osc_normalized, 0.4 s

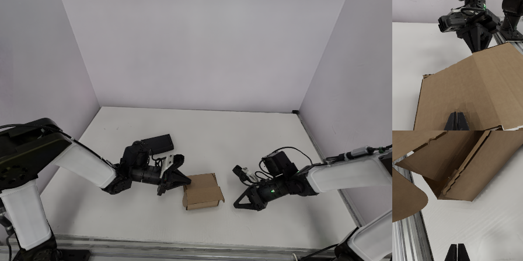R 176 -136 55, -7 78 -62, 66 -43 -62, 0. L 226 32 103, 5 -95 -31, -100 -5 1, 0. Camera -172 1 675, 75 1 -66, 2 -100 1

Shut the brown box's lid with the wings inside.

[-0.004, 0.029, -0.055, -0.015, -0.339, 0.237, 1.00, -0.004, -0.003, -0.003, 0.009, -0.002, 0.000, 1.00]
